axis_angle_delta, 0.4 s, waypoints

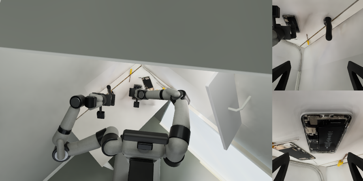R 468 57 58, 49 -2 -87, 2 100 -1, 89. L 274 247 319, 54 -4 -84, 1 100 -4, 89. Camera -149 34 1245, 47 3 -88, 10 -99 2

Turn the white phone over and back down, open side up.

right position: 4.9 1.2 -4.1; rotation: 0.32 -0.20 0.92 1.4; gripper: 8.9
left gripper: 8.9
